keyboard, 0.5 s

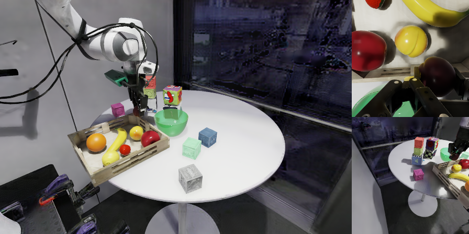R -160 346 685, -2 100 -2, -58 0 81, 46. Camera 459, 0 48 88, 100 1 0

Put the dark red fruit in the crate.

> a31 f39 w15 q8 x40
